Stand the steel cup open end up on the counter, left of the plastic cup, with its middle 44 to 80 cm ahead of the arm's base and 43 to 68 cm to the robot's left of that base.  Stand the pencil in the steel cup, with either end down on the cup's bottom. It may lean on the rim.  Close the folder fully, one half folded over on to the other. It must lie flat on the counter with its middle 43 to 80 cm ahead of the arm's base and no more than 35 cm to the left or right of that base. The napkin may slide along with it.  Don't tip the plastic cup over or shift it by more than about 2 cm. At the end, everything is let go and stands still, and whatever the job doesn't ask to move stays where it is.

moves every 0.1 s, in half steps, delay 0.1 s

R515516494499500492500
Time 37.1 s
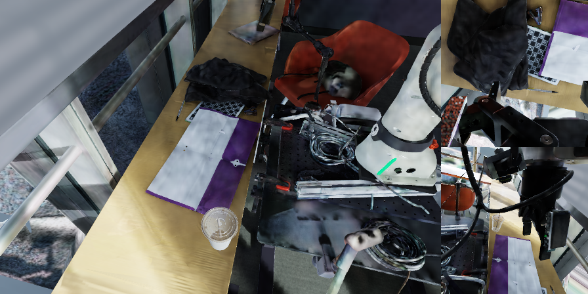C550 R530587451486596526482523404089e632489368

R529532487495498485500
R548550481492496473500
R560562478492496466500
R555554480494494468500
R555556482494494466495
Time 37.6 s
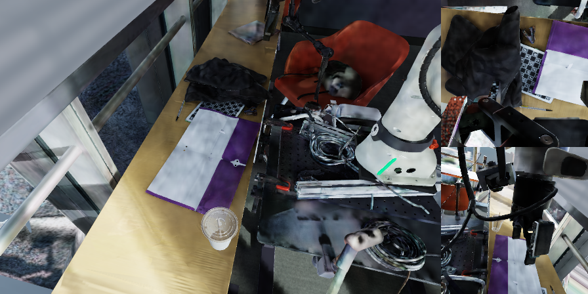C550 R536594447497598521485520403089e630489369

R562558481493494464495
R558554483494494466500
R561556484494494466500
R564558482495492463500
R561554484494494466500
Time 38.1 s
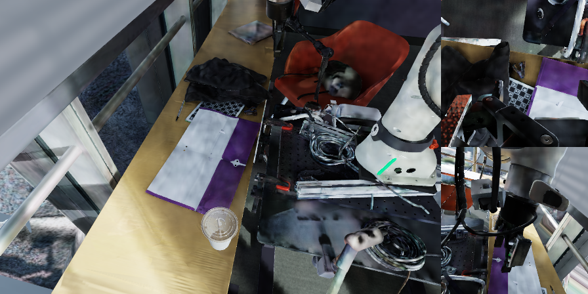C550 R547607442518597515491517402083e624489372

R563556483493494464500
R564558482493494464500
R560554487494494466500
R562556486495494463494
R563558485494494461494
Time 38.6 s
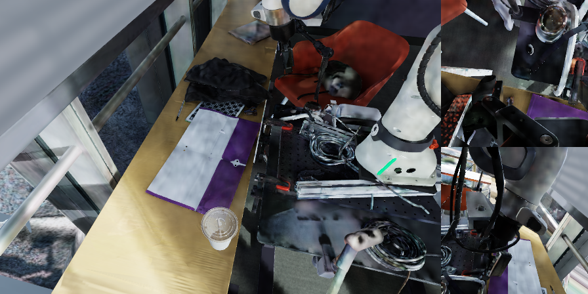C550 R557617438535593511497513401083e617489375

R557552486495494465495
R559556485495494463500
R563558483495496463500
R557552486495496465500
R553550485496496467500
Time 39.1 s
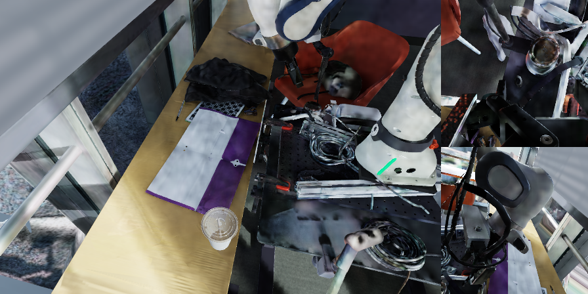C550 R568629433553584507503507400077e607491380

R547544488497496469500
R542536490498498470500
R534530494499498474500
R522518501502498479500
R515512504503498483495
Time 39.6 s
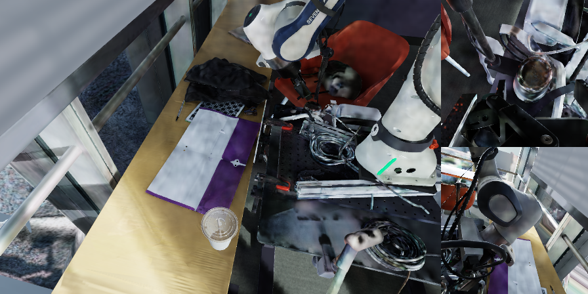C550 R578638429566575504505501400077e597494384

R511506504504498485495
R509504505502498486500
R509504505502498486500
R509504505503498488500
R509504505503498488500
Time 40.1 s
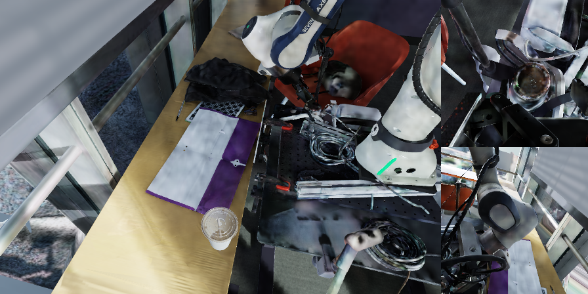C550 R581642428570571503506499400072e592497386

R507504506503498488500
R503498507504498489500
R500494509505498491500
R498492510506498493500
R496490511506498495500
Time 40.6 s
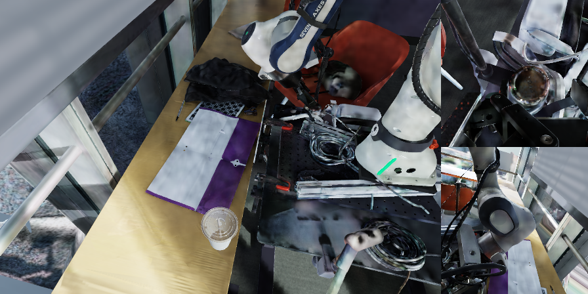C550 R582644428573569503506498400072e590498387

R497490508506498495500
R496492506505500496500
R497494503
hold
hold
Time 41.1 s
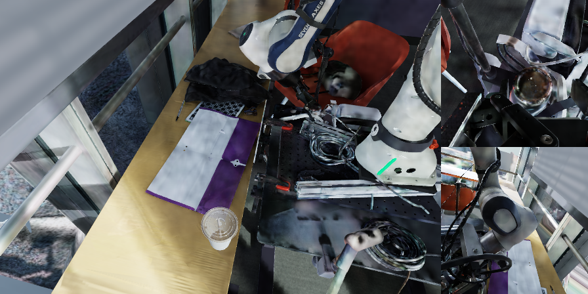C550 R582642429574567505507500400072e589498387

hold
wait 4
R512516501
R522532501
R529546502
R536558502
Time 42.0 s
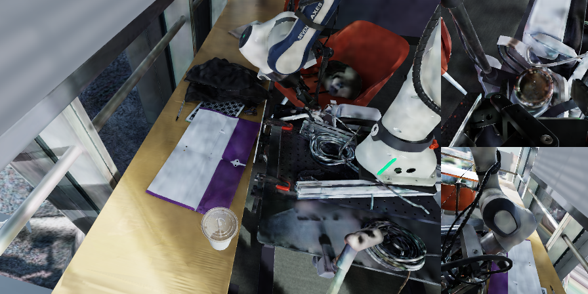C550 R583643429575566505507500400072e588499388

R534562502
R531560501
R524550500
R518540501
R511528500
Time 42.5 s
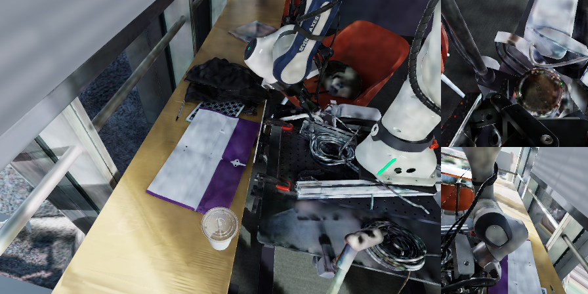C550 R588652430576565505507500400072e583503391

R506518499
R504512500
R504508500
R504508500
R505506498
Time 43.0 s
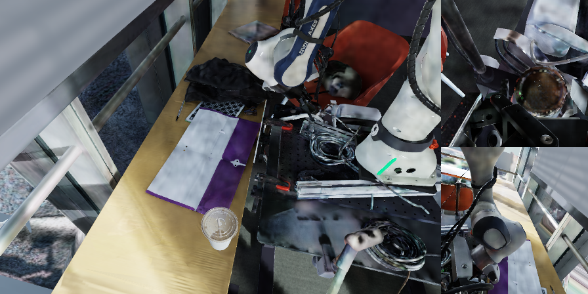C550 R588654430575565505507500400072e582504392

R505504498
R503500497
R501498497500500500460
R500498496500500500460
R500498496500500500460
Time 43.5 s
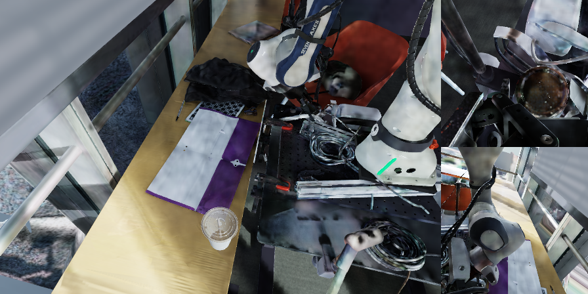C550 R589655430575566505507500400065e582504393

R497498499501500502460
R497498499500500500460
R498498501500498500460
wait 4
R497480499
R497464499
R497446499
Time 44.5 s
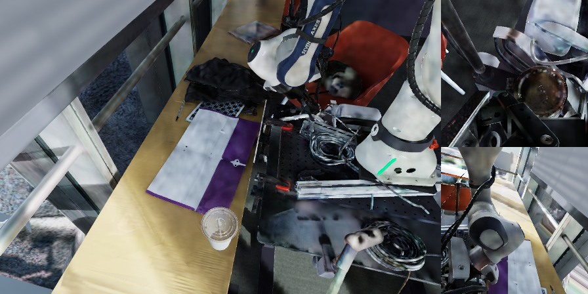C550 R589655430574567505507500400061e583503392

R499434498
R492416497
R486404493
R476394491
R468388486
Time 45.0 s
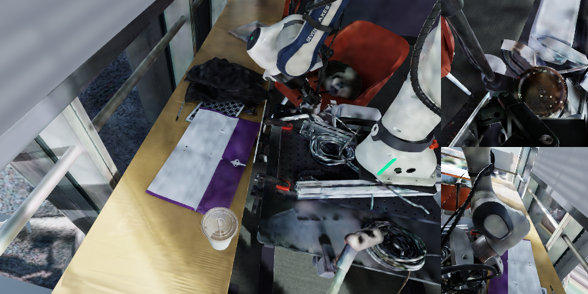C550 R587644431574567508508503400061e591498388

R467396484493504499490
R467406484493504499490
R476436485493504499490
R485462485492504497490
R492482486492504497490
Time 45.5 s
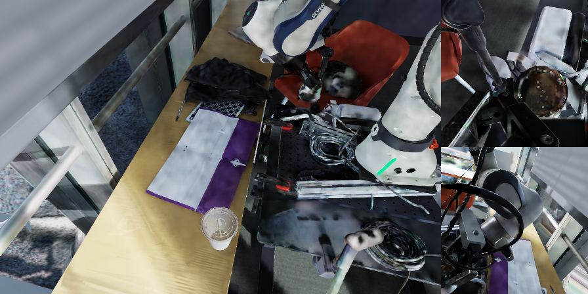C550 R582627431573568509509504400061e601493382

R494492487491504495490
R494494487491504495490
R494494487491504495490
R493496490492502497490
R494498496
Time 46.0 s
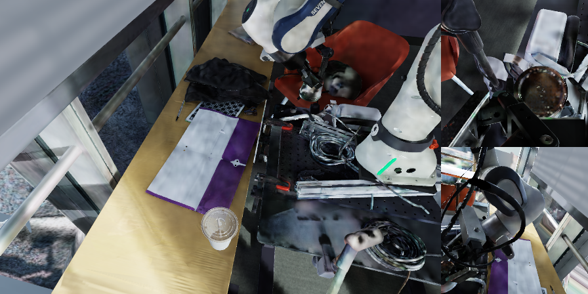C550 R582626430574567507508502400061e602492381

R496502500
R498504501
R498504501
hold
hold
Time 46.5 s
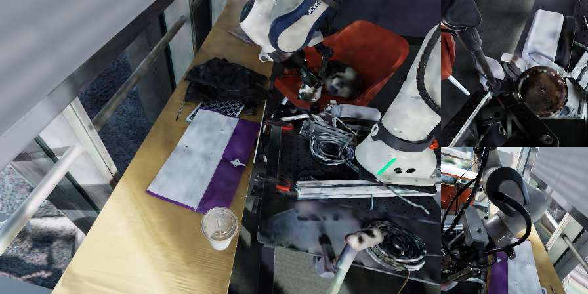C550 R581626429574567505507500400061e601493381

hold
hold
hold
R482500493507506506490
R462504484512512512490
R437506476520518520490
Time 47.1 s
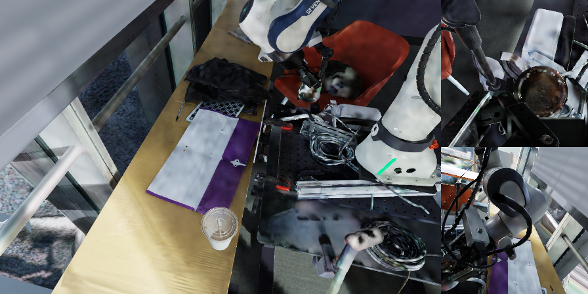C550 R580626429574567505506500400061e600493381

R417510471527522525490
R428510475524520524490
R425512474527522525490
R421514474527524527490
R429512479524522524490
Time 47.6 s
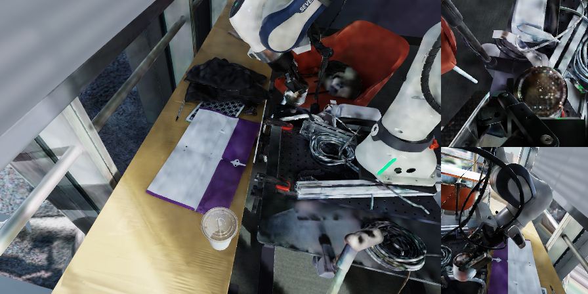C550 R567628423566575506494513401061e599493380

R424510477525524526490
R419512475526526528490
R429512479525522526490
R424512477525524526490
R419514475526526528490
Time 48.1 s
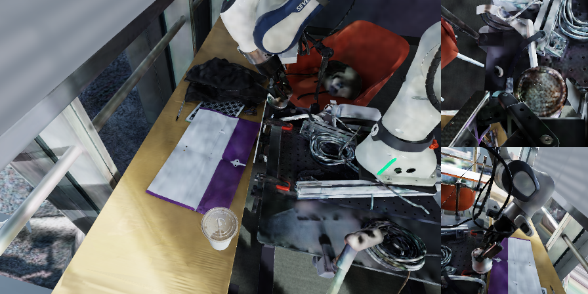C550 R553629418556583509479524405061e598493378

R427512478523524527490
R424514477525524526490
R419516475526526528490
R428516480522522525490
R420516478524524524490
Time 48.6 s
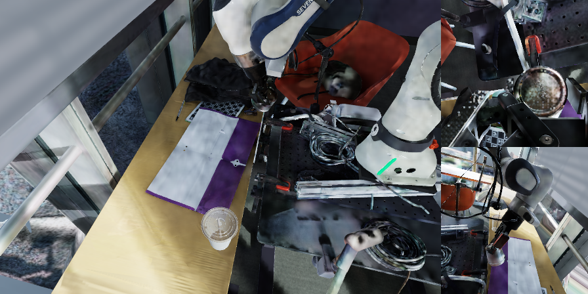C550 R539630413544589514462533414061e597493376

R416516478527524525490
R423516484524522524490
R419518486527522525490
R416522487530524528490
R428520495526520524490
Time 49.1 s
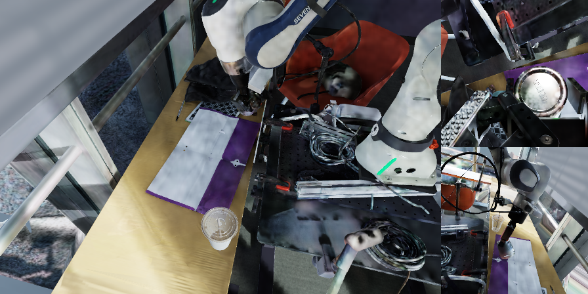C550 R525632406534592520445536425061e593494375

R424524492527520525490
R417530491530522528490
R433526497523518523490
R430534494524518524490
R423538495527522527490
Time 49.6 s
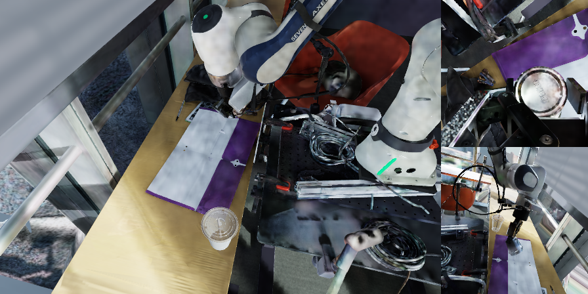C550 R513635403525592529430538439061e587497374

R415548496532526532490
R413556492532526534490
R415564496532526534490
R419570499532526534490
R421576504530526533490
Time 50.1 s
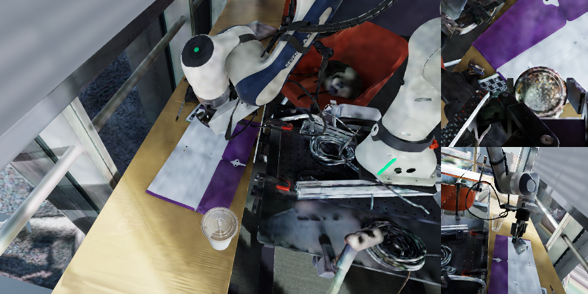C550 R500643399515589543416534458061e577503371

R424578505530526533490
R427582508530524533490
R430586509530524533490
R430588509530522533490
R432588510530522533490
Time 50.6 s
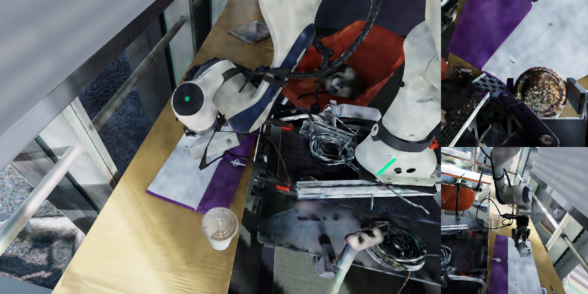C550 R488657398508581558404522482061e562516365

R431588511530522533490
R435584511529520531490
R447562515524514524490
R454554514522510519490
R461544515519510518490
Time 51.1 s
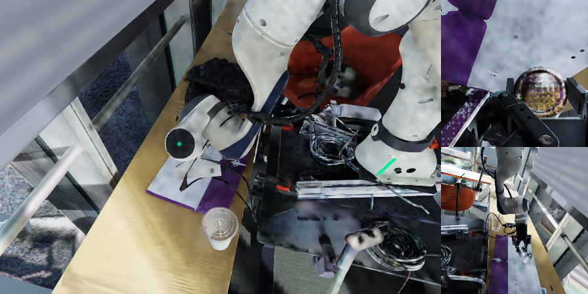C550 R481670397505574567400509497061e552530358

R463538516518508516490
R470534516515506515490
R476526515511502510490
R482522514510500507490
R487518515507500506490
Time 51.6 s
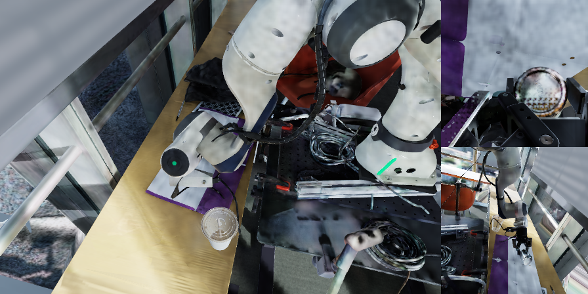C550 R476677398504569572400502504061e548539354

R490518513506498504490
R492520512506498504490
R494520511506498504490
R494520511506498504490
R494514511505498502490
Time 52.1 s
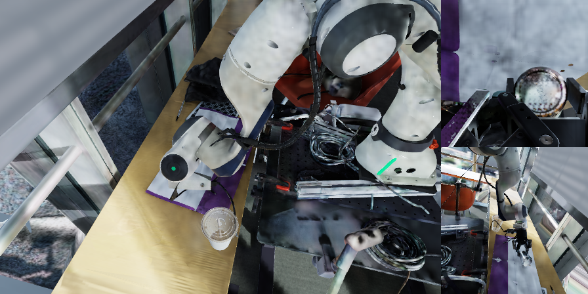C550 R475681398504569573400501504061e547543353

R494508511
R495502513
R497500512
R499500512
R500500509
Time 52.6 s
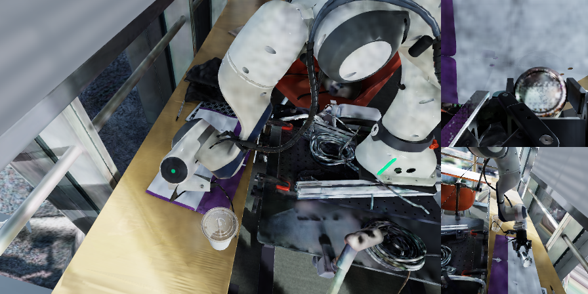C550 R475682398504568573400501505061e546544353

R498500505
hold
hold
hold
hold
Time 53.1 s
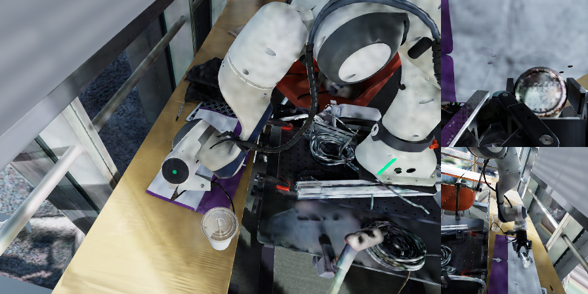C550 R475682399503567574400500504061e546545353

hold
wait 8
R502502499498500501529
R502502499498500501529
R503500501500500500529
R503500501500500500520
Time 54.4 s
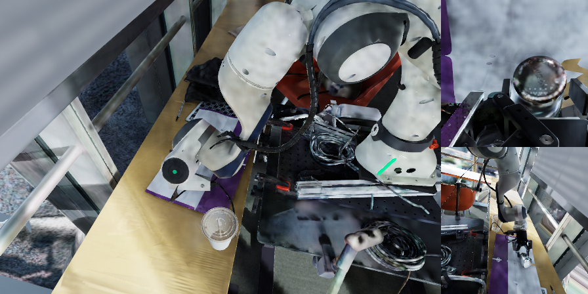C550 R474682399503567574400500503077e546545353

R504500500500500500511
hold
hold
hold
hold
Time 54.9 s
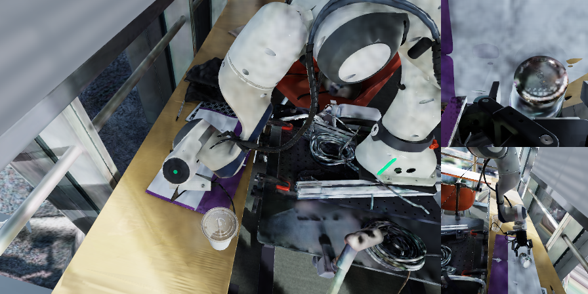C550 R475682400503567574400500504089e546544353

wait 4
R499474487494500501500
R498452477489500500500
R500434476476500500500
R505424476467500499500
R514440492453500497500
R518456507446502496500
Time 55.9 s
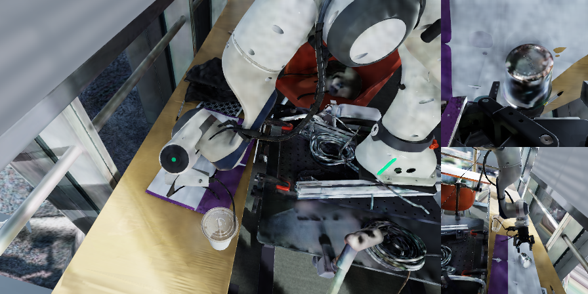C550 R472673396499575566400497502089e550536358

R522472519440502494500
R519480524438502495500
R516482521437500497500
R512482517438500499500
R508480514441498500500
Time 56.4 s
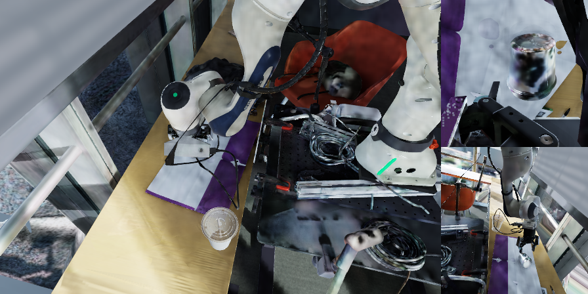C550 R474670402501592539400499504089e555526374

R506480513441498500500
R502482514441498500500
R500484515442498502500
R497490517440498503500
R495498518440498503500
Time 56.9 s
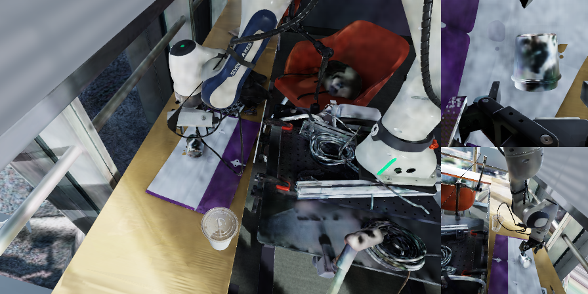C550 R476667407500600505400500504089e561523394

R493506518439498501500
R487510519437500502500
R478512519435500502500
R471512519436500504500
R468510521434500505500
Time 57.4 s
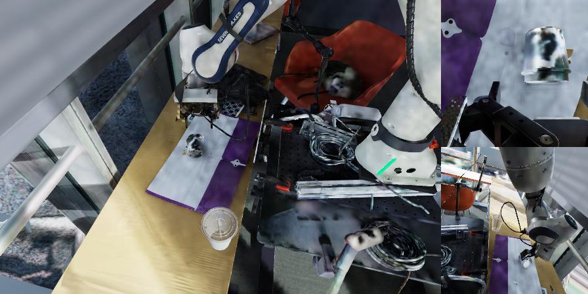C550 R479667412501596472400502504089e568529412

R468508521437500506500
R465504515449502508500
R464502514453502508500
R465498509458502508500
R465494509457502506500
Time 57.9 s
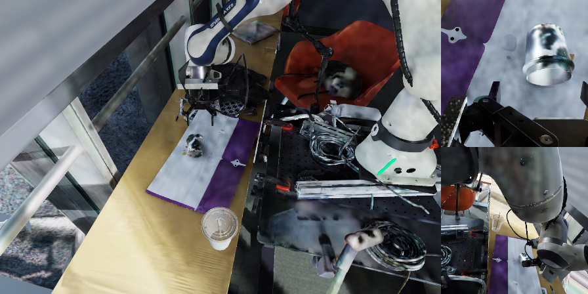C550 R480670416501585447400503503089e570541424

R467492510462502508500
R468492516462504508500
R471490517460504509500
R472490517466504508500
R473488512474504510500
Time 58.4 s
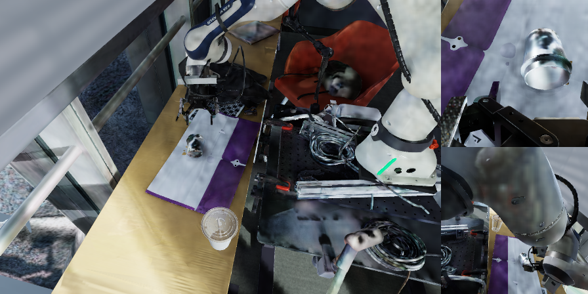C550 R479671417501575434400504502089e570551428

R473488508480504509500
R476484504484502507500
R477482503485502506500
R478482505488502508500
R482488508490504507500
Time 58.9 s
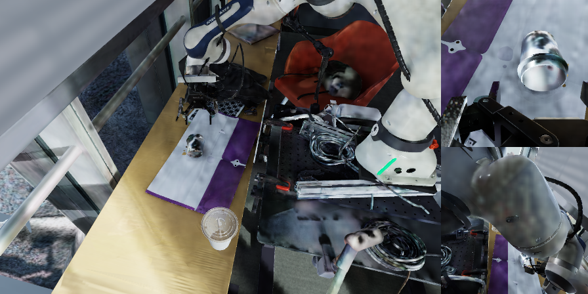C550 R477670418500570428400502502089e570557429

R486492508494502505500
R494496507
R497498503
hold
hold
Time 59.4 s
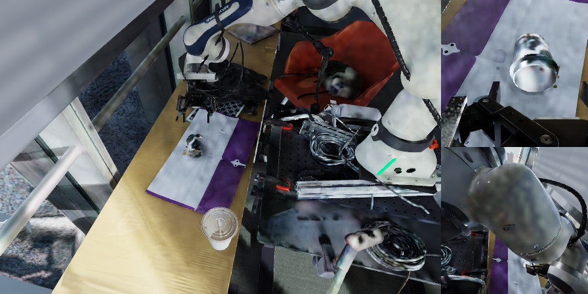C550 R475670419498568426400500503089e570559429

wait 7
R502514490
R503528481502502499500
R501540473
R499552468502504499500
R496556467
R494556466503506501500
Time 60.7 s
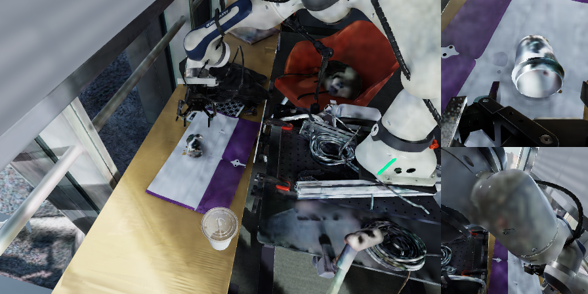C550 R476673415498567426400501503089e570560429

R492552466504504500500
R492548466504504500500
R492546466
R492544468
R493538475
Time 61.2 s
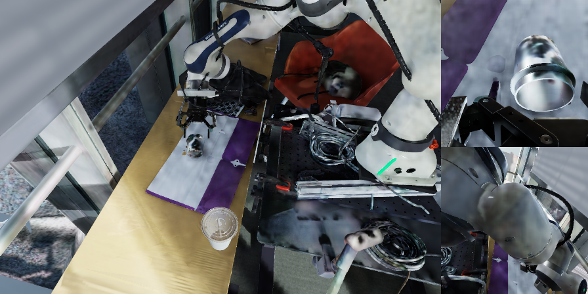C550 R476681408497566425400501504089e568563428

R495532483
R494522492
R495516498
R496512502
R496512502
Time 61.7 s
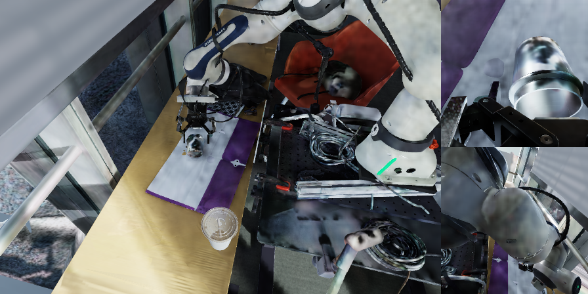C550 R475684405497567425400501505089e567565428

R498510501
R500506500
hold
hold
R501498502501500502460
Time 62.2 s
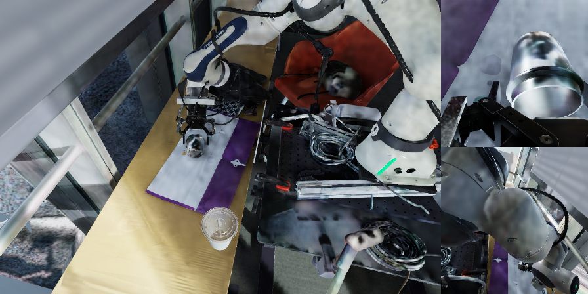C550 R475686405496568427400501506089e566565427

R501496502501500502460
R503496501500498500460
R503496501500498500460
R504496500500498500460
R504496500500498500460
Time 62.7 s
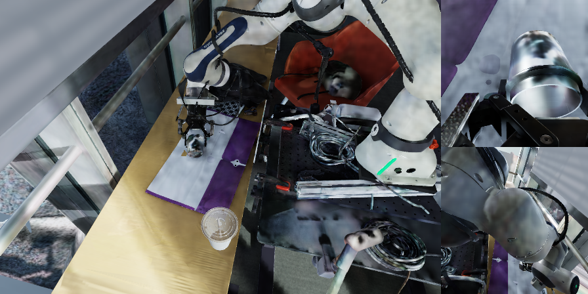C550 R474686405496568427400500506074e566565427

R504496500500500500460
R502496499
hold
hold
hold
